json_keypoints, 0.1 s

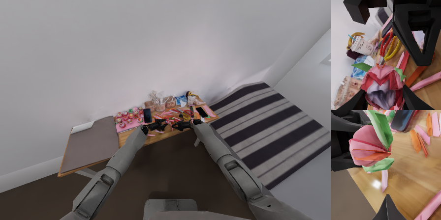R 650 -10 69, 10 94 -32, 79 -27 -55, 0. L 671 47 104, 49 -85 -18, -57 -16 -80, 36. Base. Camera 158 59 797, 69 0 -73, 0 -100 1
{"right": {"points": [638.4, -123.4, 107.5, 642.0, -7.7, 74.2, 657.8, -13.1, 63.2]}, "left": {"points": [611.8, 149.0, 126.3, 654.9, 42.5, 81.8, 687.3, 51.6, 126.9]}, "base": [0.0, 0.0, 0.000]}

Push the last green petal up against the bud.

{"right": {"points": [664.2, -140.4, 119.4, 668.6, -24.9, 85.5, 684.2, -30.5, 74.4]}, "left": {"points": [611.9, 149.0, 126.4, 655.3, 42.5, 82.2, 687.0, 51.4, 126.5]}, "base": [0.0, 0.0, -0.001]}
